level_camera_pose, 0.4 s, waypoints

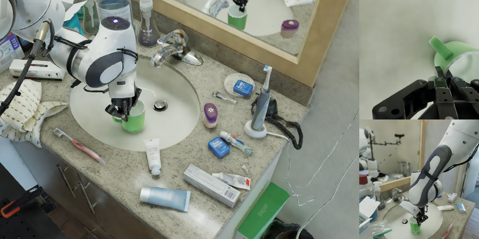R -166 927 713, -4 100 -5, 62 7 78, 6. Camera 874, 0 80 60, 100 0 0
R459732428496600495562507578006

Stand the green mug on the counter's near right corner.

R459712426496600495562507578000
